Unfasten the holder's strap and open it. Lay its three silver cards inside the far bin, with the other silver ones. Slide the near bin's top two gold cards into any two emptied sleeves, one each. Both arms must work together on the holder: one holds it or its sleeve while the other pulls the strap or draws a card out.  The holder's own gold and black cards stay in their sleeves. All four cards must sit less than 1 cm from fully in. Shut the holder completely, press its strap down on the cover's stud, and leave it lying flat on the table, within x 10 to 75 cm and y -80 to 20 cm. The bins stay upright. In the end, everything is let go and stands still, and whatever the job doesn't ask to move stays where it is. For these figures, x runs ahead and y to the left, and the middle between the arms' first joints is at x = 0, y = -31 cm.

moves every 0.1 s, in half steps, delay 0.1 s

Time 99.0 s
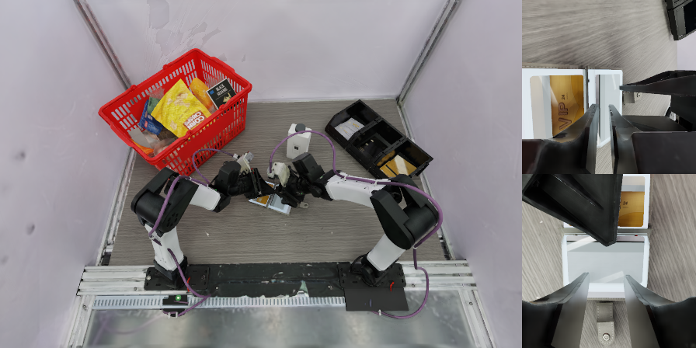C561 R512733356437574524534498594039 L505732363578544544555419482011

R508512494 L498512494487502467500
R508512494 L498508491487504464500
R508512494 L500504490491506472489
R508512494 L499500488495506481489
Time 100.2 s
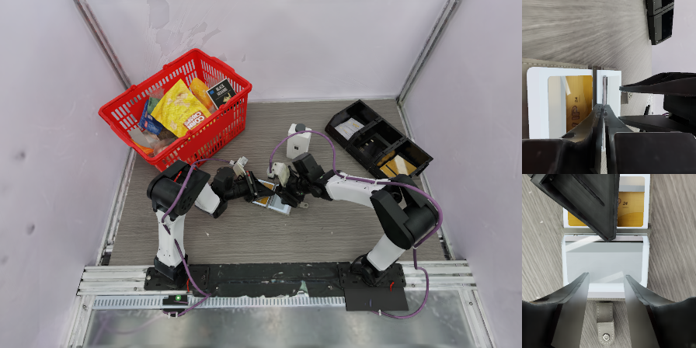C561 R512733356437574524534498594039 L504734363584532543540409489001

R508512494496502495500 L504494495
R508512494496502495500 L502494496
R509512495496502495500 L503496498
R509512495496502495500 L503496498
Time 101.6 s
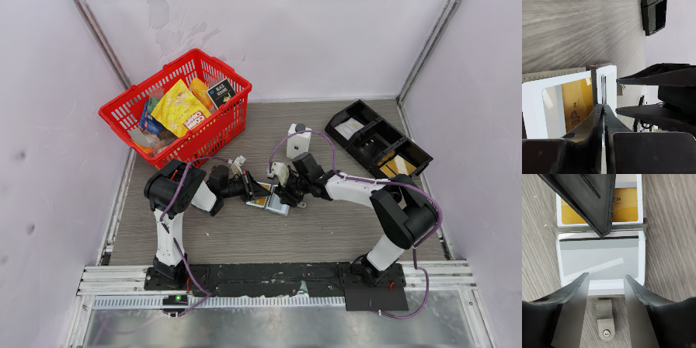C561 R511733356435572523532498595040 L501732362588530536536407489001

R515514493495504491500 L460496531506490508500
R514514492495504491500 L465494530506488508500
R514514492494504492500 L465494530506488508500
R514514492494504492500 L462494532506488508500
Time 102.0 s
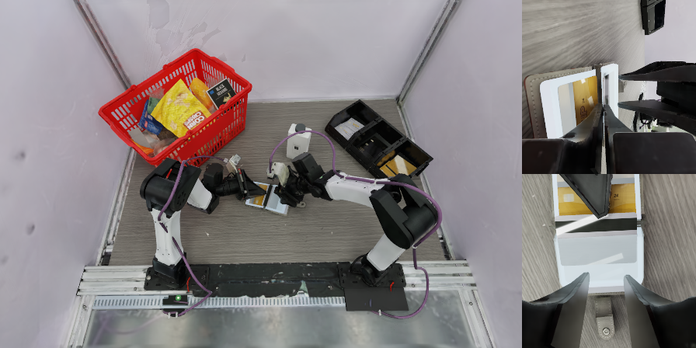C561 R511733356435573524533498595040 L497732363589529535535407489001

R514514492494504492500 L466494531506488508500
R514514492494504492500 L469494532507488509500
R514512492494504492500 L469496532507486509500
R514512492494504492500 L466496534507486509500
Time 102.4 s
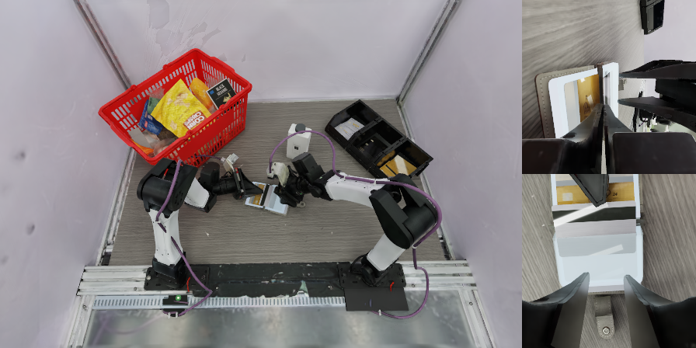C561 R511733356436573524533498594040 L494732364589529535535407489000

R514512492494504492500 L464494535506486508500
R514512492494502492500 L469496532506488508500
R513512490495502494500 L478500527505488509500
R513512490495502494500 L486504521505490509500
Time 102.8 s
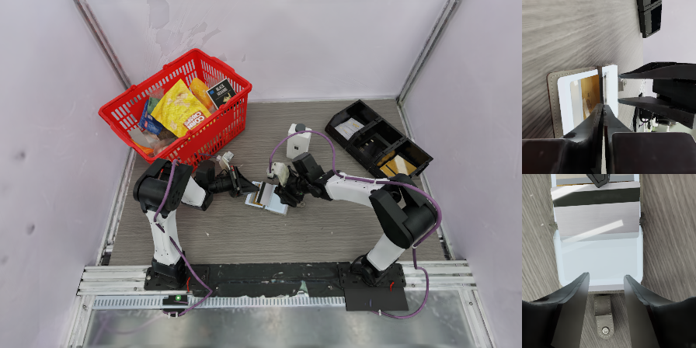C561 R511733356436573524533498594040 L491730366589528537534407488000

R513512490495502494500 L489504521503490510500
R513512490495502494500 L489504521503490510500
R513512490495502494500 L489504521503490510500
R513512490495502494500 L489506521502490509500
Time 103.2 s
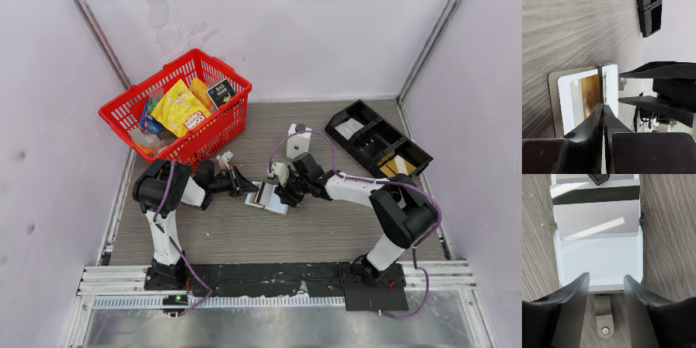C561 R511733356436573524533498594040 L491730366589528537535407487000

R513512490495502494500 L490506520501490507500
R511512491495502494500 L492506519501490504500
R511512491495502494500 L495508514501492504500
R511510491495502494500 L498510504497496502500
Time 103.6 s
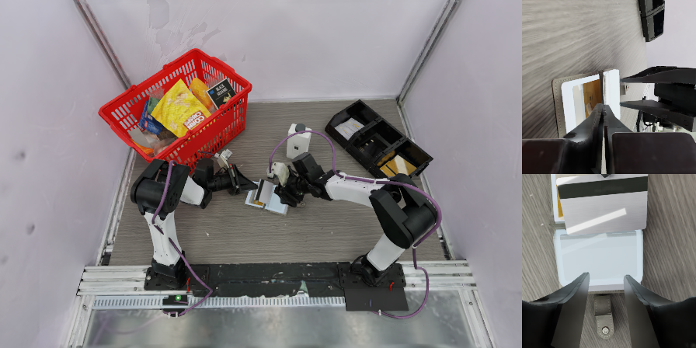C561 R511733356436573524533498594040 L489730368587530540538408487000

R513512490495502494500 L500508500
R513512490495502494500 L500506497
R511510491495502494500 L500504497
R511510491495502494500 L502504496
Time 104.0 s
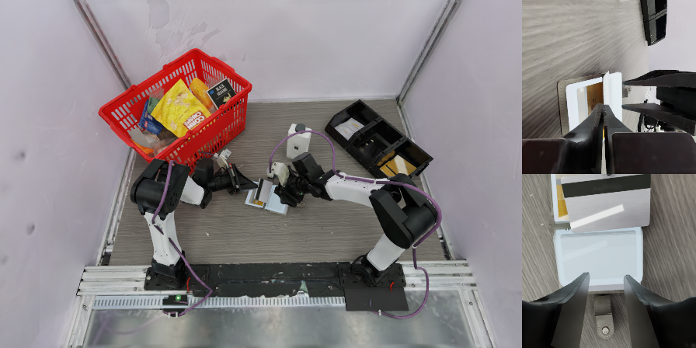C561 R511733356436573524533498594040 L489730369586531541539409487000

R511512491495502494500 L502504496
R511510491495502494500 L500504497
R513510490495502494500 L500504497
R511512491495502494500 L500502497
R511512491495502494500 L500502497
R511510491495502494500 L500502497
R511510491495502494500
R511510491495502494500 L500502497
R511510491495502494500 L500502497
R511510491495502494500
R513510490495502494500
R511510491495502494500
R511512491495502494500
R512492493495502494500 L499482498
R512472496495502494500 L496462501
R510458497505498494500 L497442500497500490500
R508444501518492497500 L500424503497498480500
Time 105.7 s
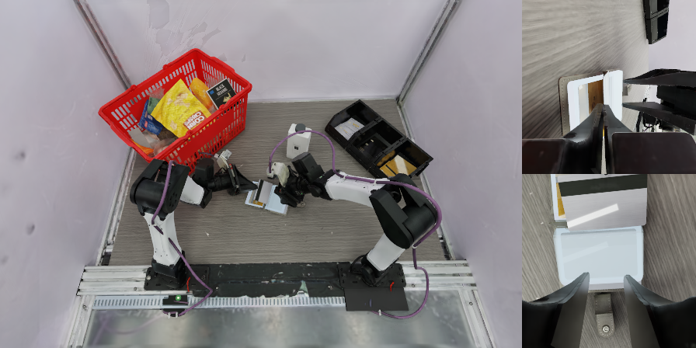C561 R512734356438575523534499594040 L489730368586532540539408490000

R498430507535484503500 L502416503494498466500
R485414517553476512500 L506420501490500457500
R479412519561472516500 L507416499490500452500
R470412523566468520500 L506420495488500449500
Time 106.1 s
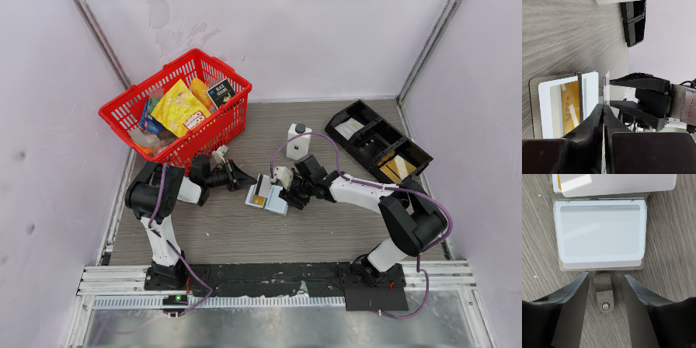C561 R518732353443578526527488596040 L489719370590519540523403495000

R463408531570466522500 L505444491491500462500
R459404535574466524500 L501460489496500475500
R454400535577466524500 L499472488500500487500
R451398535577466524500 L497482490502500493500
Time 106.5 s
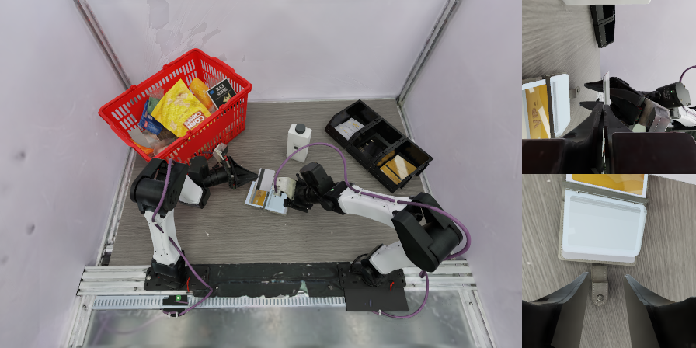C561 R519730352439572533515470594040 L490714370592509539509400500000

R450400534577466524500 L497490490
R450400534576466527500 L495494491
R449402532576466527500 L497496492
R448400530578464528500 L498496497
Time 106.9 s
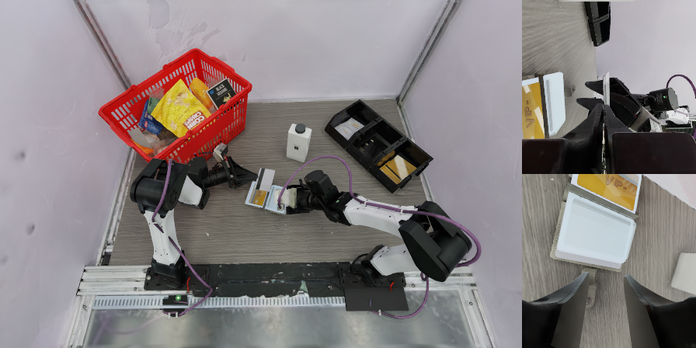C561 R519729353433563539501448586040 L490712369592507538507400501000

R444394528579464527495 L497494500
R441390525579462530495 L498494501
R440390521579460530494 L498496501
R439392516579458530500 L500496503
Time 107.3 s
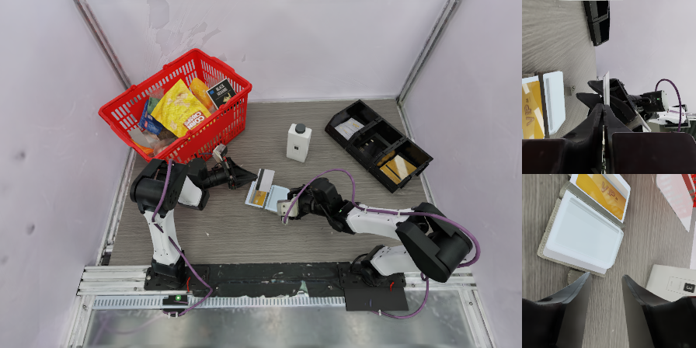C561 R518728355426552543491429570035 L490712368592506538507400500000

R441398515578458528500 L501496502
R441398512578460528500 L501496502
R443392511579460530500 L500496503
R449388512579460530500
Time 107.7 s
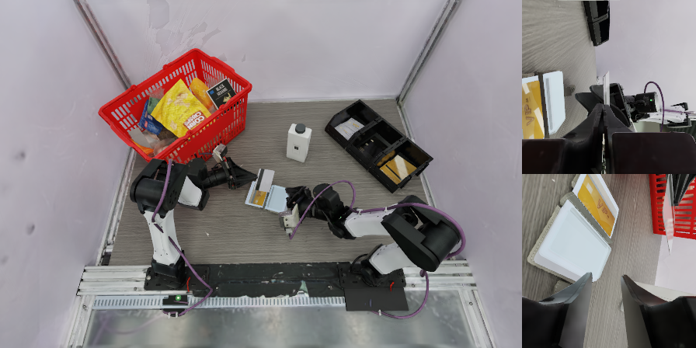C561 R514728355418540540481413546033 L490712368592506538507400500000

R450386511580460532494
R455384510582460530494
R459390506566468530500
R466392501552474528500
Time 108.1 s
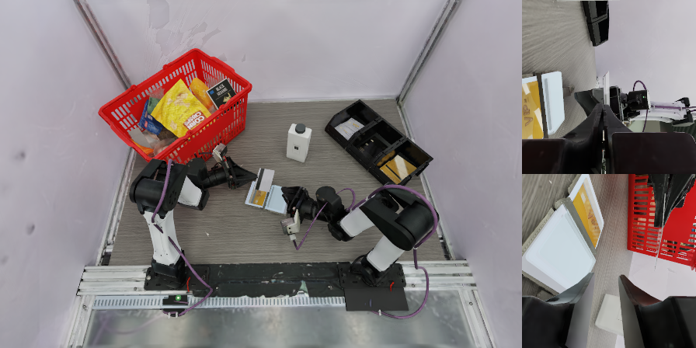C561 R511726357412530536478406525028 L490712368592506539507400500000

R471394502541482527500
R476408501531486524500
R481418502527490522500
R481422502524490522500
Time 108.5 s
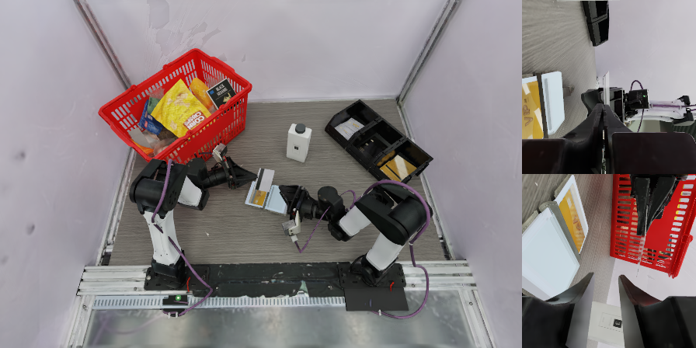C561 R509722357409524534480403514028 L490712368592506539507400500000

R485430504520492520500
R488440504518494517500
R492454506513498513500
R494470505509500508500
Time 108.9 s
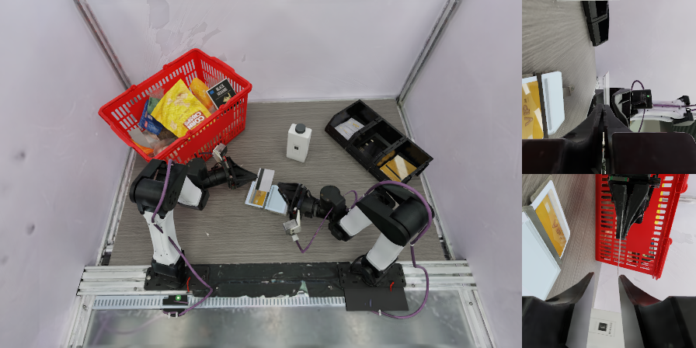C561 R507715357406514531487401505028 L490712368592506539507400500000

R496486505
R496496505
R498500504
R500504503
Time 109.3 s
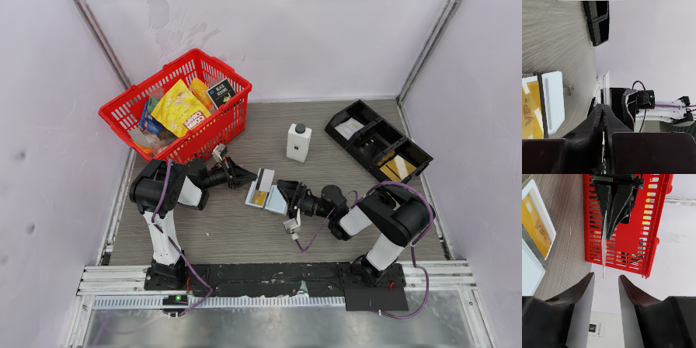C561 R507712357406511531489401502028 L490712368592506539507400500000

R501506502
R501508502
R501508502
R501508502
R500508500
R500506500
R500506500
R501506502
R500506500
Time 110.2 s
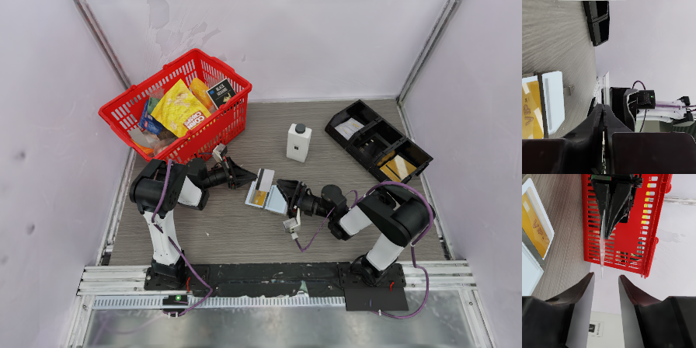C561 R507712358406511532490401502028 L490712368592506539507400500000

R500506500
R500506500
R500504500
hold
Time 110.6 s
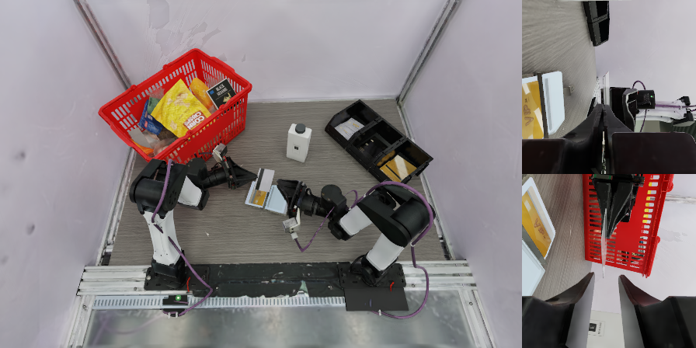C561 R507713358406511532489401503028 L490712369592506539507400500000

hold
hold
hold
R486502505
R476506508
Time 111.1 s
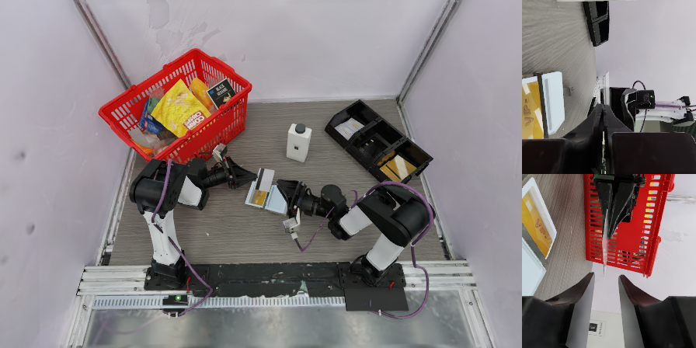C561 R507713358406511532489401503028 L490712369592506539507400500000

R467508510
R476510506
R481504505
R484502505
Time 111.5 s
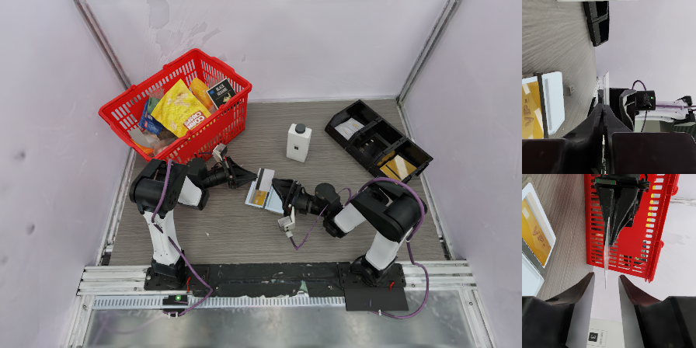C561 R503714359406512532488401504028 L490712369592506539507400500000

R481502505
R481504505
R481504505
R481502505
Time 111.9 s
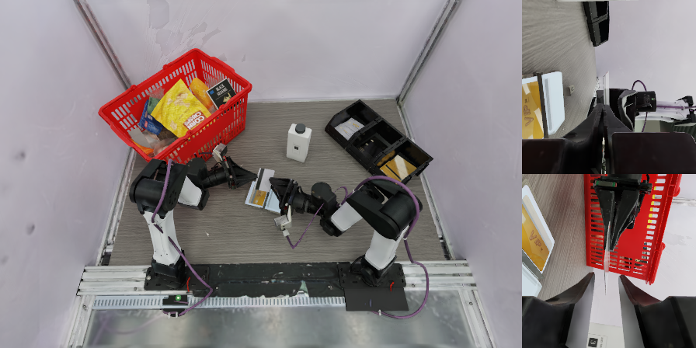C561 R500715360406512532488401504028 L490712369592506539507400500000

R487502503
R493500501
hold
R498500497500500500472
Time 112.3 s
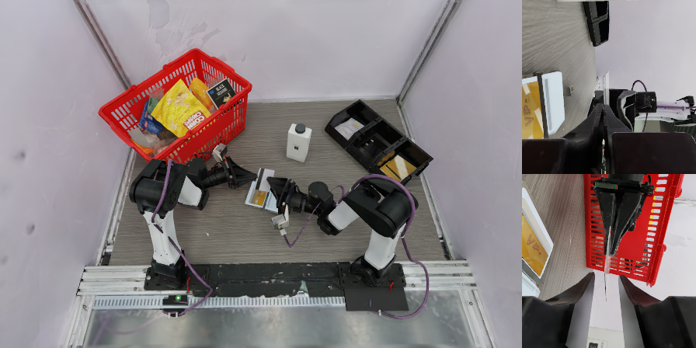C561 R499715361406512532488401504028 L490712369592506539507400500000

R498498497500500500472
R498498497501498502483
R498500497
hold
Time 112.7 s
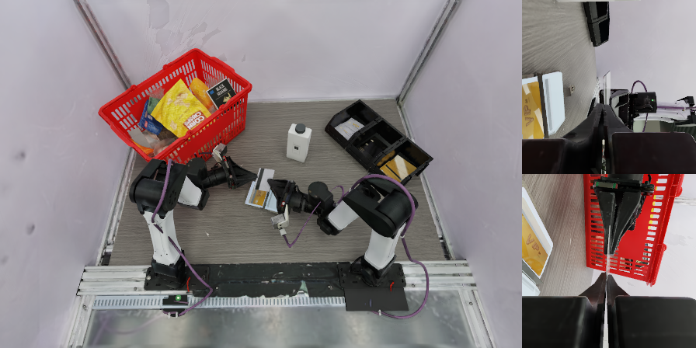C561 R499715361406512533488401504001 L490712369592506539507400500000

hold
hold
hold
hold
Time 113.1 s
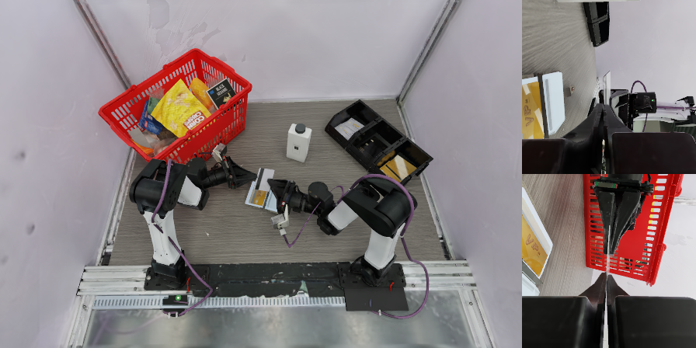C561 R499715361406512533489401504001 L490712369592506539507400500000

hold
L502500499500500500514
L502500499500500500510
L502500499500500500509
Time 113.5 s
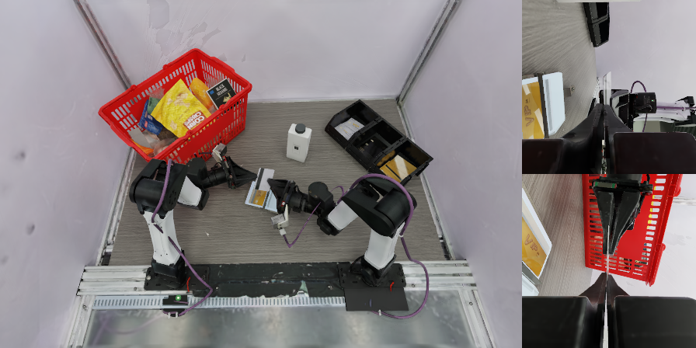C561 R499715361406511533489401503001 L490712369592506539507400500006

hold
hold
hold
hold
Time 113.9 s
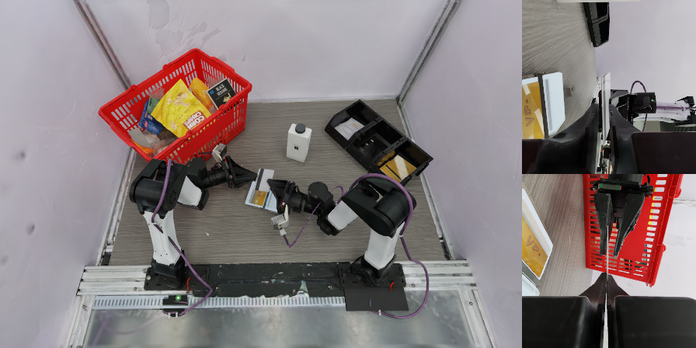C561 R498715361406512532489401503001 L490712369592506539507400500011

L500500497500500500509
L500500497500500500509
L500500497500500500507
hold
hold
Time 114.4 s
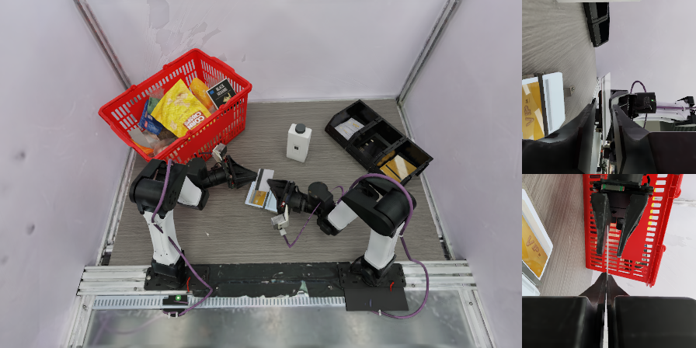C561 R498715361406512532489401503001 L490712369592506539507400500019

hold
R522480493494510492500
R543460487486518485500
R552452482482522483500
R569456487477526477500
R581500493464530467500
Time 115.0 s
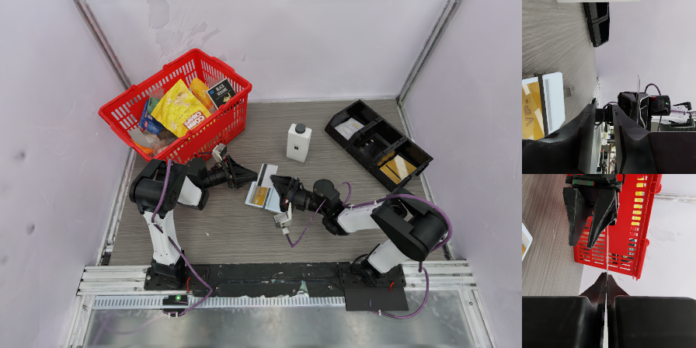C561 R502702359407510536490401502001 L490712369592506539507400500019

R576536500456530463500
R583530512459530466500
R593526529464530470500
R600526534465530471500
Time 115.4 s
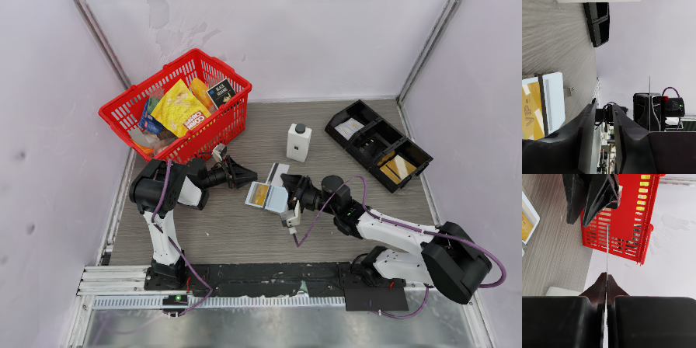C561 R511698357413524542480403514001 L490712369592506539507400500019

R601518536469528476500
R593512532472522476500
R593510532473518478500
R566510517479510483500
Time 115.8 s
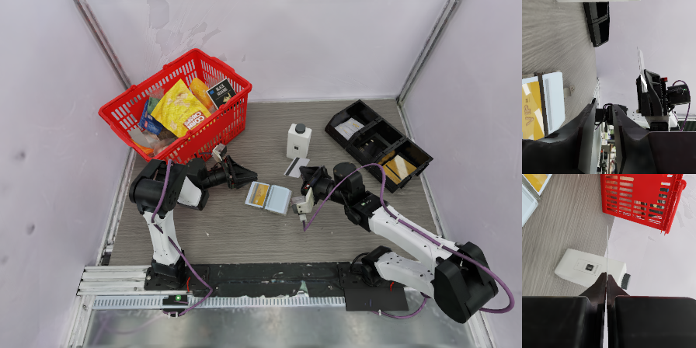C561 R526698364424538552473408529001 L490712369592506539507400500019

R564506514481508485500
R565504513481508485500
R580494524481512485500
R564494521483510488500
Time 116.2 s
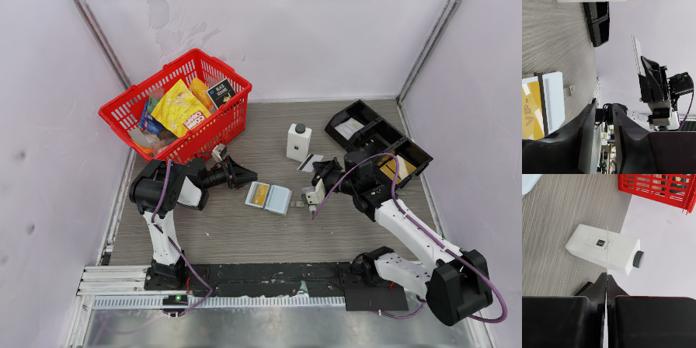C561 R539697369432548555469413538001 L490712369592506539507400500019

R560504519480508487500
R562510518477508487500
R578504528476512486500
R582502540478514484500
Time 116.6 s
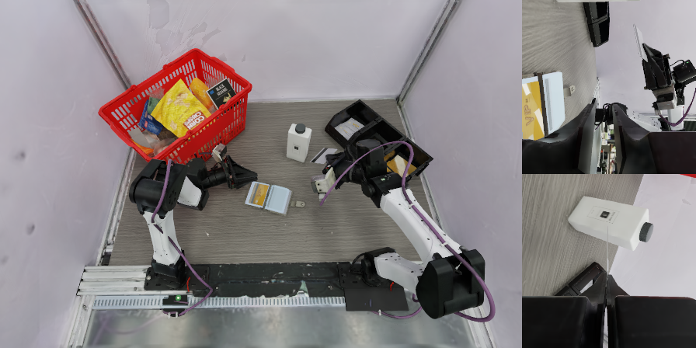C561 R548696374438555556467417546001 L490712369592506539507400500019

R574504544477514483500
R565510541476512486500
R560514548476512486500
R563516555479514486500
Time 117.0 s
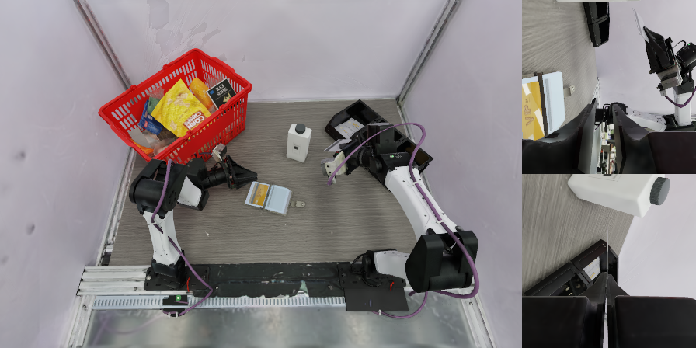C561 R559694383447564556466424555001 L490712369592506539507400500019

R561516559481514485500
R557520564481516485500
R553520568481516485500
R549520573482518483500
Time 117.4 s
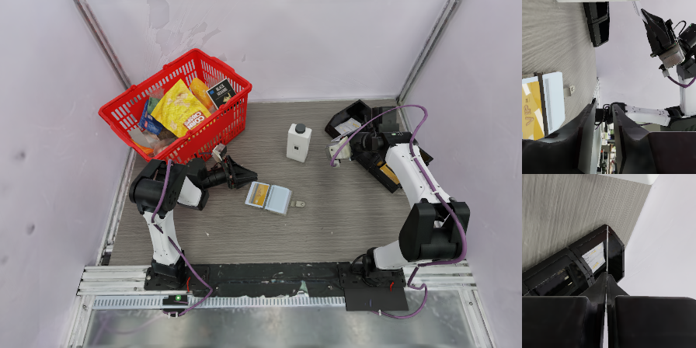C561 R565696394453570553465430562001 L490712369592506539507400500019

R541518547485514487500
R543520545485516487500
R544520550483516488500
R548518572483518485500
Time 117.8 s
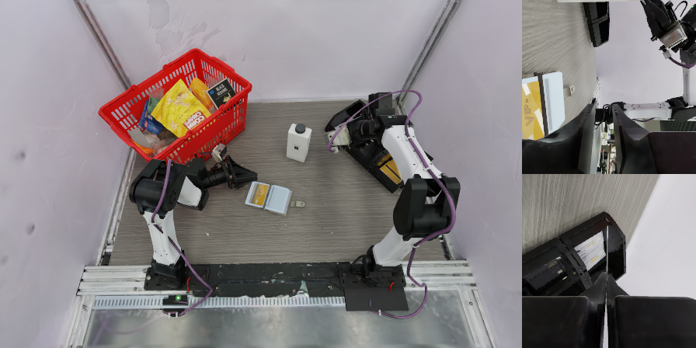C561 R569697404460575552464435567001 L490712369592506539507400500019

R543520553484516489500
R545526546481518489500
R547524545480520487500
R546518560480522487500
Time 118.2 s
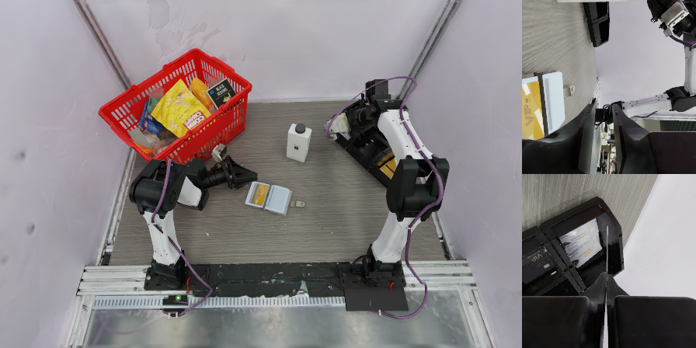C561 R572699416466579551464439571001 L490712369592506539507400500019

R543522545481520489500
R542530528478518492500
R539526515478516492500
R537516519482516493500
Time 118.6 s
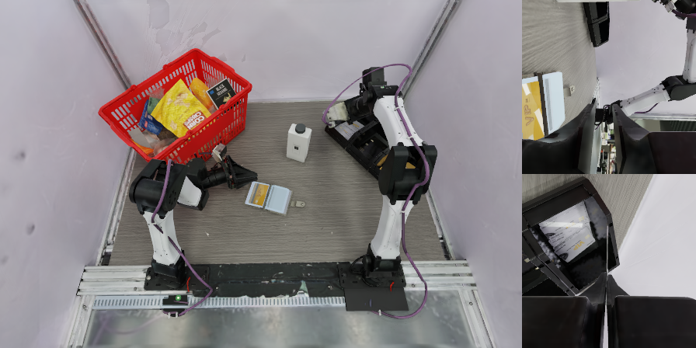C561 R575701427472582549465444575001 L490712369592506539507400500019

R537518515484516492500
R534522504482516493500
R533522500484514495500
R530518497485514497500
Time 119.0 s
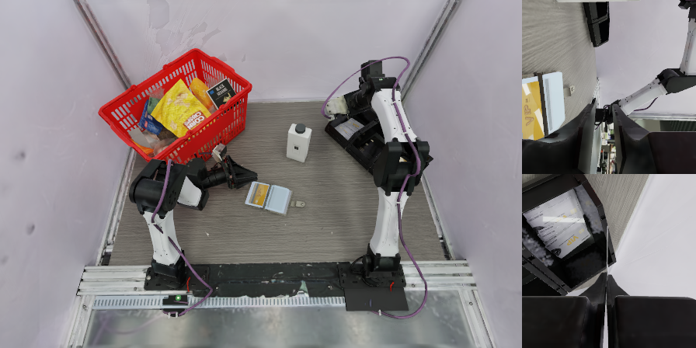C561 R577701433476584548466447577001 L490712369592506539507400500019

R529518495486512495500
R530516497486512495500
R530516500486512495500
R528516496488512497500
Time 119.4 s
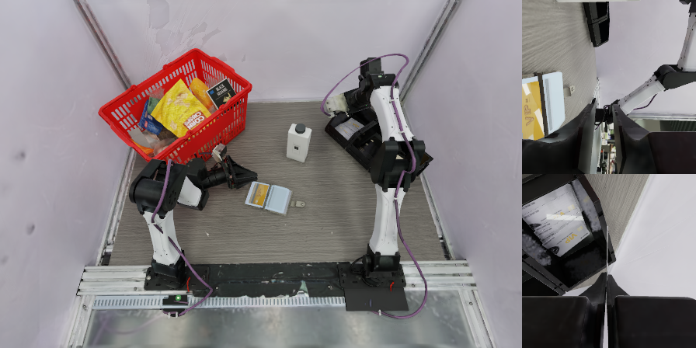C561 R578702435478585547466448578001 L490712369592506539507400500019

R526520488486510498500
R524520479486510498500
R524512482489510499500
R525510483492510499500
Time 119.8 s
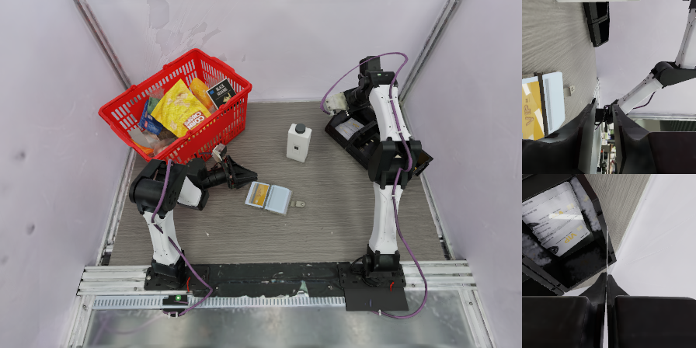C561 R579703436479586546467450580001 L490712369592506539507400500019

R523510484492510499500
R520508487493508498500
R514508489494506499500
R505504494
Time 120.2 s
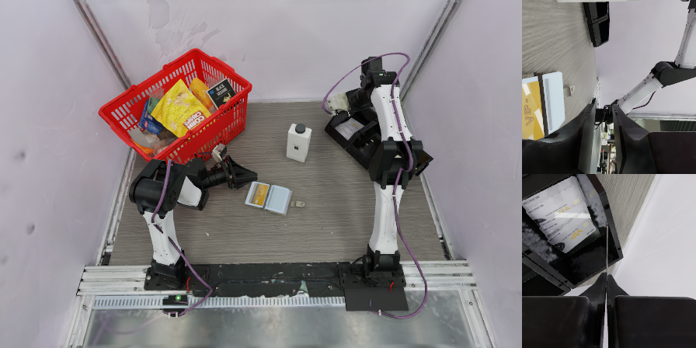C561 R581703434481588544469452582001 L490712369592506539507400500019

hold
hold
hold
hold
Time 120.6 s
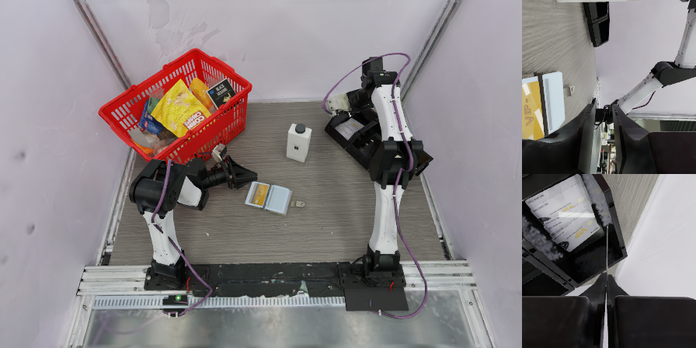C561 R582704433482588543470453583001 L490712369592506539507400500019

R495530504
R494560505
R494558505
R493540513509498498500
R492510529520498500500
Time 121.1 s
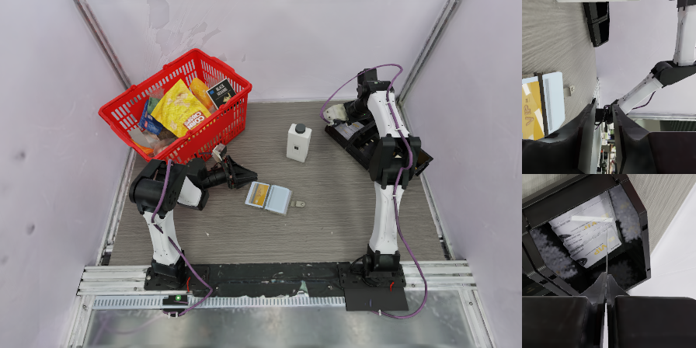C561 R582717431482592536470460587001 L490712369592506539507400500019

R491510527520498500500
R492506522517498499500
R491490525520498500500
R493484523520498500500
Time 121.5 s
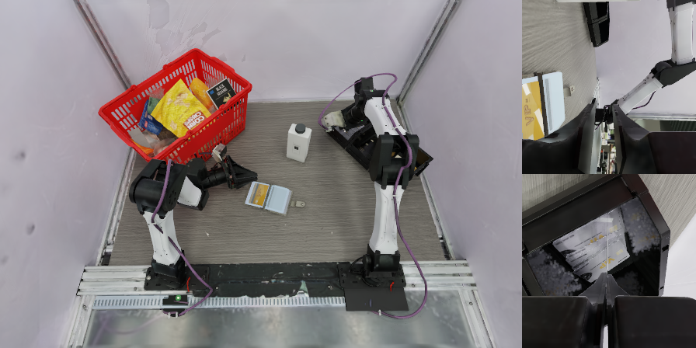C561 R582726431482591536470460587001 L490712369592506539507400500019

R493476521517498499500
R493472518516498501500
R492472516516498501500
R491480512513498500500
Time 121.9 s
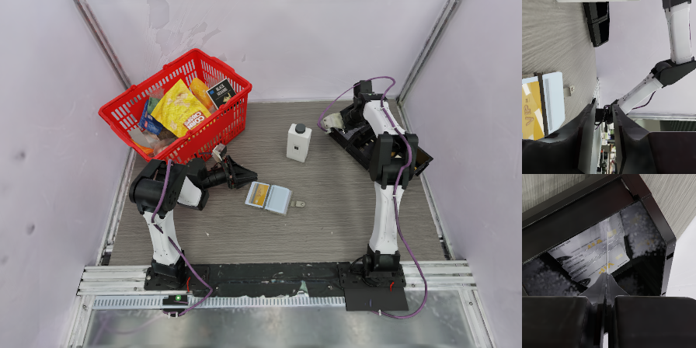C561 R582728433482590539470457585001 L490712369592506539507400500019

R490484510511498501500
R491488507510498500500
R491488505508498501500
R491488502506498501514
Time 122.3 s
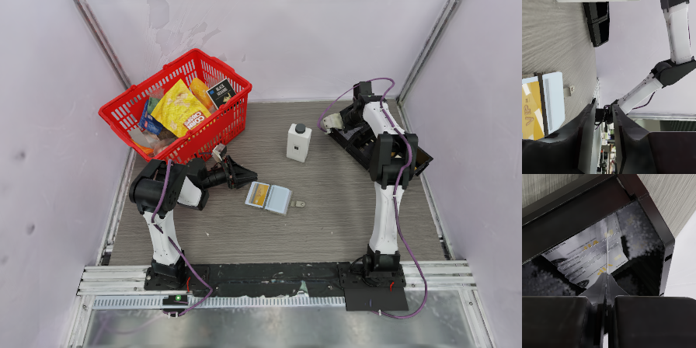C561 R582729434482589542470455584001 L490712369592506539507400500019

R492486499504498502508
R490486497504498502506
R489486499
R489486499
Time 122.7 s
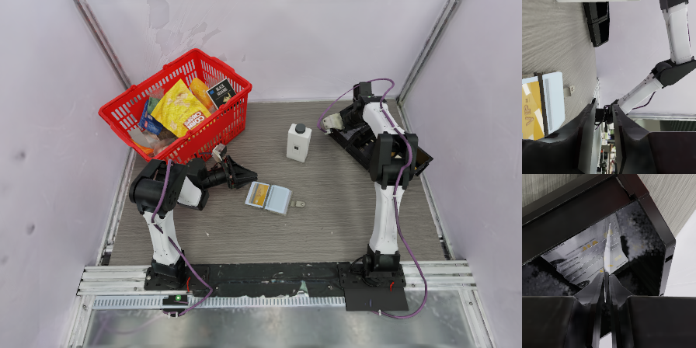C561 R582730434483590541470456585006 L490712369592506539507400500019

R491478505506498501500
R493474508508498501500
R495472509508498501507
R493478508507498502507
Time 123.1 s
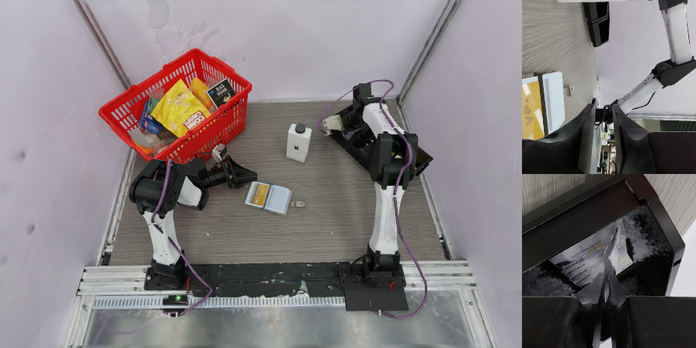C561 R582729434483589542470455584008 L490712369592506539507400500019

R494488505504498502506
R494502502
R494510499
R496510498
